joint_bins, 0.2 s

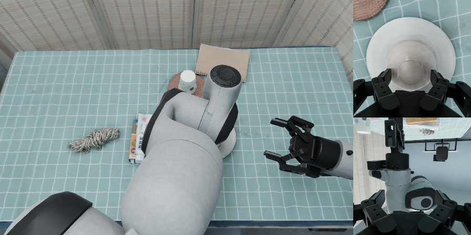R joints -64 14 33 -140 72 88 -16, 444 -223 252, 26 97 0, -97 26 0, 85. L joints -58 33 27 -110 -22 138 -53, 526 -82 72, 0 0 -100, -18 -98 0, 68. Camera 223 -6 860, 39 5 -92, 7 -100 -2

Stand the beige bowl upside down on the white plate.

128 128 128 128 128 128 128 254 128 126 129 128 129 126 127 205
